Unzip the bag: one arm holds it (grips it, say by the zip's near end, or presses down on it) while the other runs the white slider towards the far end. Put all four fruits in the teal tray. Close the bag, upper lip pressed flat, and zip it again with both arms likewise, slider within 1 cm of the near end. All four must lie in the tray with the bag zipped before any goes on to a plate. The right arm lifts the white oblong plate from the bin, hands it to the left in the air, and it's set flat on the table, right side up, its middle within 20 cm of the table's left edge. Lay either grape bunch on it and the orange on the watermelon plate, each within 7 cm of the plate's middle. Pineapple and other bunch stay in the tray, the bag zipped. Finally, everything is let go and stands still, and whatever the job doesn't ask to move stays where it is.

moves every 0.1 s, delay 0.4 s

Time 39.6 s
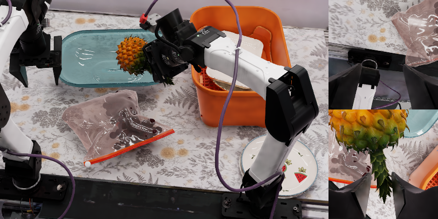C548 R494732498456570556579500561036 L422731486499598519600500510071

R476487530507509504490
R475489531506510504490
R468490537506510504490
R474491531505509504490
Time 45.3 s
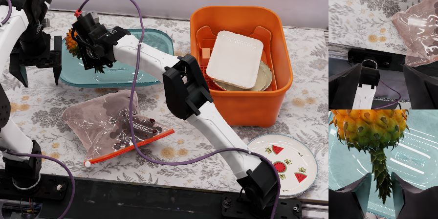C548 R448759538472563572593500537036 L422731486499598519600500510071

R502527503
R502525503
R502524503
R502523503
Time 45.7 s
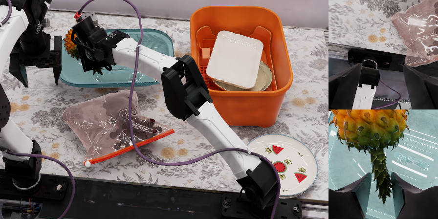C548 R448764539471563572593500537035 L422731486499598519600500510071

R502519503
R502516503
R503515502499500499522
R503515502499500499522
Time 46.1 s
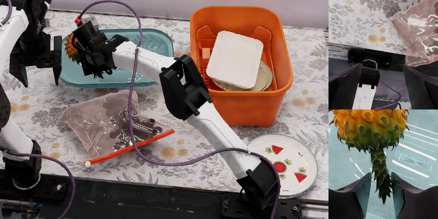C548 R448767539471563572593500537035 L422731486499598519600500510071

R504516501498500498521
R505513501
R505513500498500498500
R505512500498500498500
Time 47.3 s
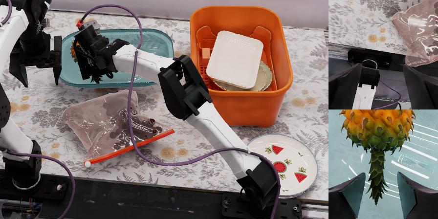C548 R448771540472563572593500536056 L422731486499598519600500510071

hold
hold
hold
R499498500
R499498500
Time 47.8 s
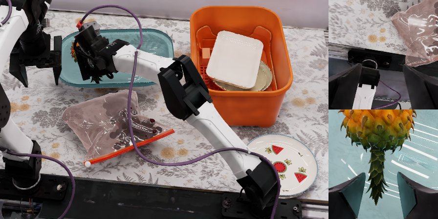C548 R448772539472564572593500537056 L422731486499598519600500510071

R499498500
R500483496
R500469492
R500454488
R497450491
R497437488503501503500
R499431481504500504500
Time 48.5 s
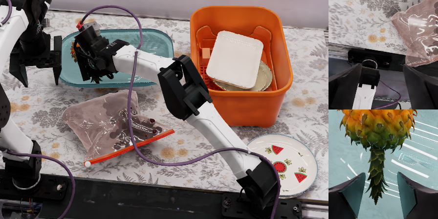C548 R450773538474566570593498537056 L422731486499598519600500510071

R501428476504500503500
R505430467509497500500
R510439462511495496500
R514456461512494492500
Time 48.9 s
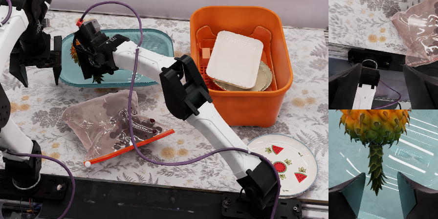C548 R451765536475568569593497537056 L422731486499598519600500510071

R511460465515493492500
R512463467517492492500
R516465466517492492500
R509464478515495496500
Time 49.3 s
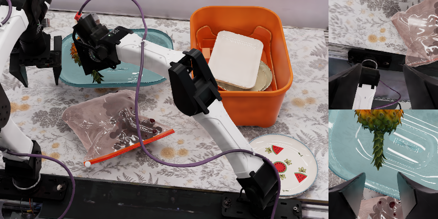C548 R454754525474568569590491542056 L422731486499598519600500510071

R507460479516495497500
R509461477516495496500
R517468467516494492500
R512469474514495495500
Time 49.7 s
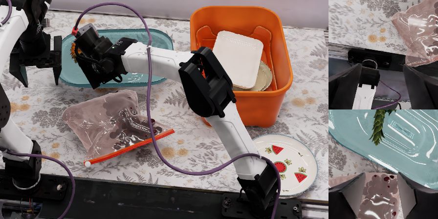C548 R460751513475565571583477550056 L422731486499598519600500510071

R510466474515495496500
R513467474515495496500
R519470467515494493500
R513472474513496495500
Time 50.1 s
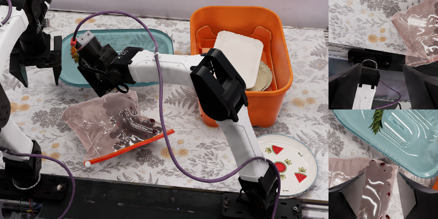C548 R464747503474561575576466555056 L422731486499598519600500510071

R511470474513496496500 L514504499499499500500
R512473473514496495500 L529508499497497500500
R518478465514495491500 L541512499496496500500
R515479460515493490500 L546515500496493500500
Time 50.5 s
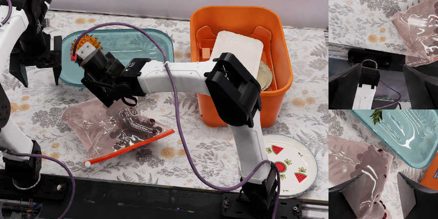C548 R468743494472556578568455558056 L422731486499598519600500510071

R512478461516493491500 L544515501497490500500
R512482464516494491500 L543514502498489500500
R509487467516495491500 L544513503498489500500
R506489468516495491500 L546513503498489500500
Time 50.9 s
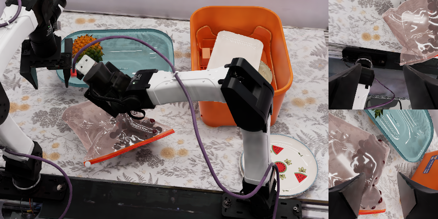C548 R471740483469552580558444559056 L432733485499599514600500508071

R504490470515495491500 L547511504499490499500
R502493471515495491493 L547511504500490499500
R500494471515495491493 L547511504499490499500
R499497473515495491494 L546511503499490498500
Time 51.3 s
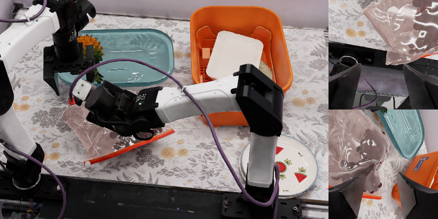C548 R473739471466547582544431558056 L445738484497600508599501513071

R494503470516494490494 L539514502499491498500
R490511469517494488495 L531517500499493498500
R490513473515495489500 L522514499499494498500
R488514473515495489495 L516515499499496498500
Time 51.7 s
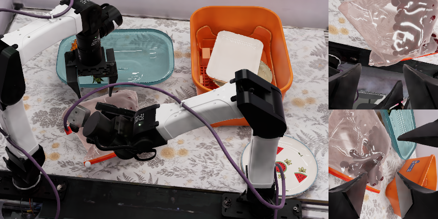C548 R471740461462542583531421554050 L459742485496600506598503519071

R487512473515495490495 L511517498499497499500
R487510475515495491500 L508518497
R485512471515494490494 L505522495
R483510470515493491494 L504525495
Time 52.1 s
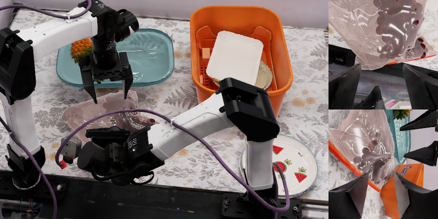C548 R467746450459537583512412546043 L466746486498600506597501524071

R484506473514494493500 L502524494
R481508476513495495500 L502525495
R481507482512496497500 L503524495
R481506487510498499500 L503522495
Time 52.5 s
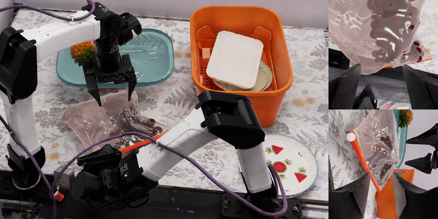C548 R463753443456535583497407538036 L467750486498600506597500525071

R485505493508499501500 L500518494
R487502497506500504500 L499516493
R489499499504501506500 L499515493498500502500
R492499501504502506500 L499515493498500502500
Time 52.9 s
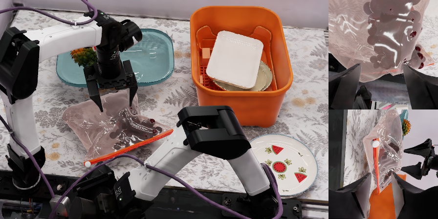C548 R459762437453533582483405528036 L468755486500600506597499525071

R496501502503503505500 L499514493498500502500
R498503503503503504500 L499514493498500503500
R499503504503503504500 L499514493498500503500
R500504505503503503500 L499514493498500503500
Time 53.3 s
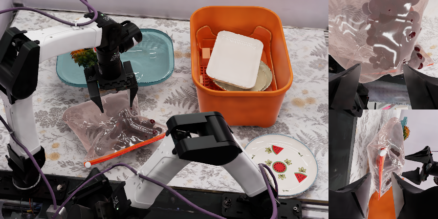C548 R456764436451531581483405526036 L468755486500600506597499525071

R501504506503504503500 L499514494498500503500
R503503506503504502500 L499514493498500503500
R504501506503504501500 L499514493498500503500
R504499505503504501500 L499514494498500503500
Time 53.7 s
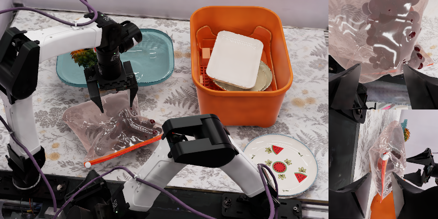C548 R454766436449530581485404525036 L468755486500600506597499525071

R504498505503504501500 L499514494498500503500
R504498505503504502500 L499514493498500503500
R504498505503504502500 L499514493498500503500
R504498504503503501500 L499514493498500503500
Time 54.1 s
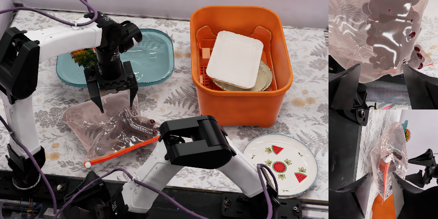C548 R454767436450529581485404525036 L468755486500600506597499525071

R503498503502503501500 L499514493498500503500
R502498502 L499514493498500503500
L499514493498500503500
L499514493498500503500
L499514494498500503500
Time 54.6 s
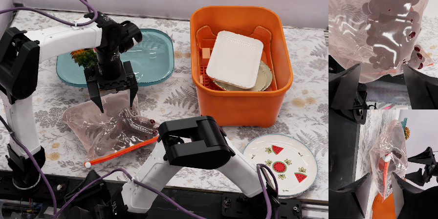C548 R455767437451527583487404524036 L468755486500600506597499525071

L499514494498500502500
L499514493498500502500
R496504506499499500500 L499514493498500503500
R492506512499498500500 L499514493498500503500
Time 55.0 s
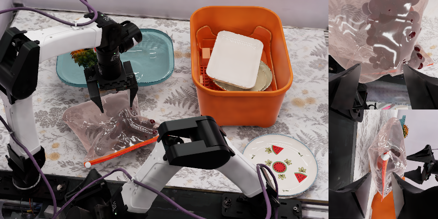C548 R455767437452526584487404523036 L468755486500600506597499525071

R492507512 L499514493498500503500
R490506512499497500500 L499514493498500503500
R489505508499495499500 L499514493498500503500
R488504506498495499500 L499514493498500503500
R490504504498495499500 L499514493498500503500
R490504503498495499500 L499514493498500503500
R489504502498495499500 L499514494498500503500
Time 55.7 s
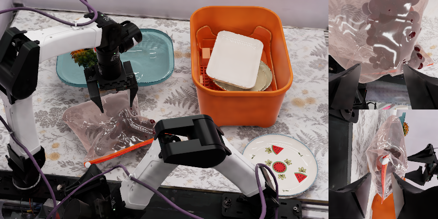C548 R453768443454525585489403522036 L468755486500600506597499525071

R489504503498495499500 L499514493498500503500
R488503505498495499500 L499514493498500503500
R488502504498495500500 L499514493498500503500
R489501501498495501500 L499514493498500503500
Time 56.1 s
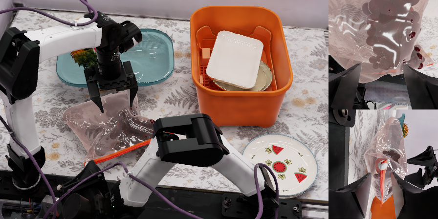C548 R453768445454525585488403522036 L468755486500600506597499525071

R489501498497495501500 L499514493498500503500
R490501496497495501495 L499514494498500503500
R491501496497495500495 L499514494498500503500
R491500496498495500490 L499514493498500503500
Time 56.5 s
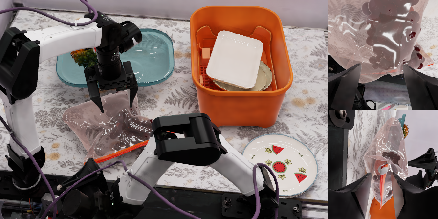C548 R452768447455525586487403522036 L468755486500600506597499525071

R492500496498495500490 L499514493498500503500
R493500497498496501490 L499514493498500503500
R494499497498497501490 L499514493498500503500
R496499498499499501490 L499514493498500503500
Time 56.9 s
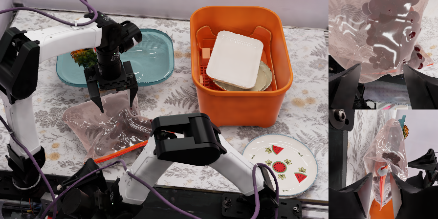C548 R451769447454526585487403522030 L468755486500600506597499525071

R498498499500499501490 L499514493498500503500
R499498499500500501492 L499514494498500503500
R499499499499500501493 L499514494498500502500
R499499499499500501495 L499514493498500502500
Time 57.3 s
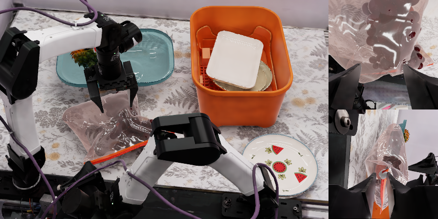C548 R450769447451527583486404523016 L468755486500600506597499525071

R499499499500500500495 L499514493498500502500
R499499499500500500505 L499514493498500503500
L499514493498500502500
L499514494498500502500
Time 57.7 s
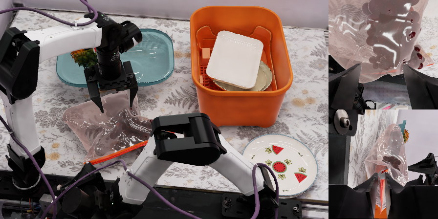C548 R450769447451527583486404523013 L468755486500600506597499525071

L499514493498500502500
L499514493498500503500
L499514493498500503500
L499514493498500502500
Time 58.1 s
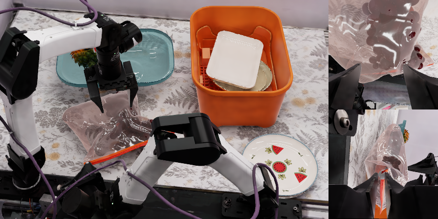C548 R450769447451527583486404523013 L468755486500600507597499525071

L499514493498500502500
L499514493498500503500
L499514493498500503500
L499514493498500503500
L499514493498500503500
L499514493498500503500
R510500505 L499514493498500503500
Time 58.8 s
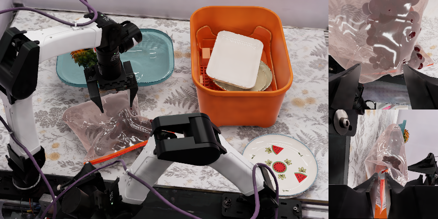C548 R450769447451527583486404523013 L468755486500600507597499525071

R522500511499499500500 L499514493498500503500
R532500516 L499514493498500503500
R542501520 L499514493498500503500
R542501521 L499514494498500503500
R542501521500500499500 L499514493498500503500
R542500521 L499514493498500503500
R543500521499500498500 L499514493498500503500
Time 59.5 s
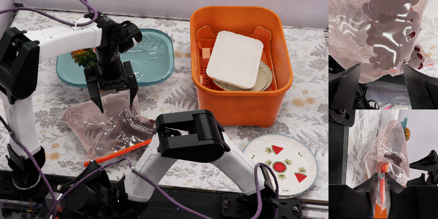C548 R456769450450527582487404524013 L468755486500600507597498525071

R543500522 L499514493498500503500
R543500522 L499514494498500503500
R543500522 L499514494498500503500
R543500522 L499514493498500503500
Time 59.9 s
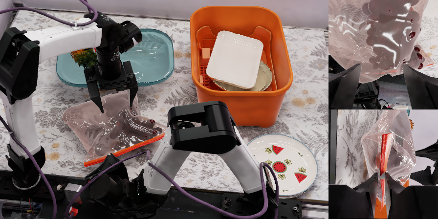C548 R466769455450528582487404525013 L468755486500600507597499525071

R543500522500500499500 L499514493498500503500
R544500522 L499514493498500503500
R550500525501503498500 L497514493497501503500
R555501528502506497500 L495514492497501504500
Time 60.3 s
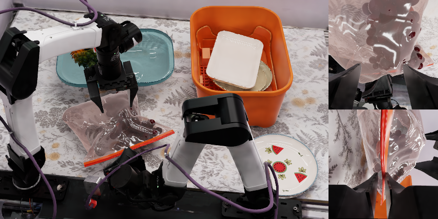C548 R477769460450530581486405527014 L468755486500600507597498525071

R556501529503508498500 L492515492497502506500
R554501527503509498500 L489515491497502507500
R548501522502508498500 L487515491497502508500
R538501515502507498500 L485516491497502509500
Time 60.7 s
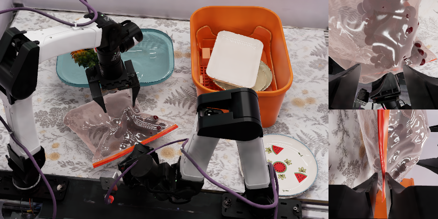C548 R484769464444532576484405528014 L471755487504600507596494527071

R535501513502507498500 L484516491497502510500
R534502512502507498500 L484516491497502510500
R536502512502507498500 L484516491497502510500
R536502511502507497500 L484516491497502510500
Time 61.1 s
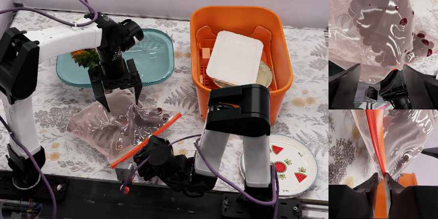C548 R493769470445532577485405529013 L473755487507599508596491527070

R533502508502506497500 L483516491497502510500
R531502506502505497500 L483516492497501510500
R530502506502505498500 L482516493498501510500
R530502506502506498500 L482516493498501511500
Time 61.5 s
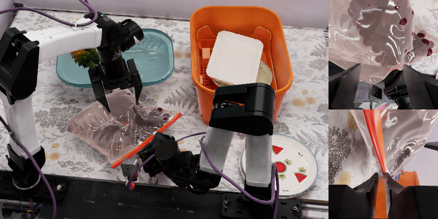C548 R496769472447532578485405529013 L473755487507599507596491527070

R525502504502505498500 L482516493498501511500
R522502502502505498500 L481517493498501511500
R521502501502504498500 L482517494498501511500
R521502501501504498500 L482517494498501511500
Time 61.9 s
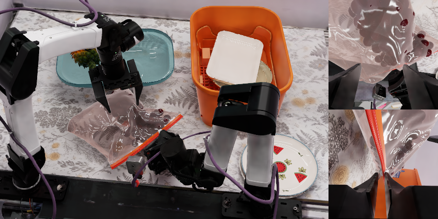C548 R499769474447532579485405529013 L473755487508599507596491527070

R521502501501504498500 L481517494498501511500
R518502501501504498500 L481517494498501511500
R513502501501504498500 L481517495499501511500
R509502501501504498500 L480517495499501512500
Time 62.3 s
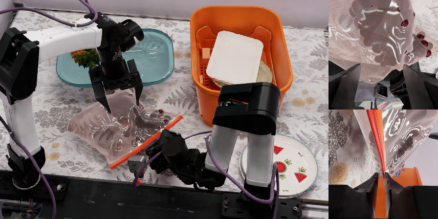C548 R501769474448532579485405528013 L473755486508599506596491526070

R507502502501503498500 L480517495499501512500
R505502501 L480517496499500512500
R503502501 L480517496499500512500
R502502500 L480517496499500512500
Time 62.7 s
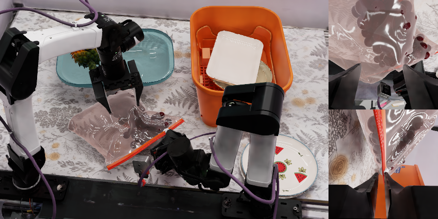C548 R503769474449532580485405528012 L473755486508599506596490526070

R501502500 L480517496499500512500
R500502500 L480517496499500512500
R499502499 L480517497499500512500
R499502499 L480517497499500512500
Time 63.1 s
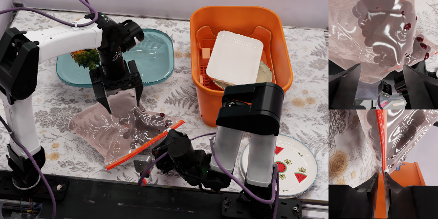C548 R505769474451532581485405528012 L473755486508599506596490526070

R498502499 L480517497499500511500
R498502499 L481517496499501511500
R498502499 L481517496499501512500
R498502499 L480517495499501512500
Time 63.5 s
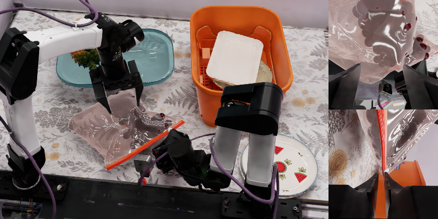C548 R505769475452531582485405527012 L473755486508599506596490526070

R498502499 L480517495499501512500
R498502499 L480517496499500512500
R506502505498500496500 L480517496499500512500
R513502511497501494500 L480516497499500511500
R517502514497502492500 L480516497499500511500
R512502510497500493500 L480516497499500511500
R509502507498499493500 L481516496499501511500
R507502506498499494500 L481515496499501511500
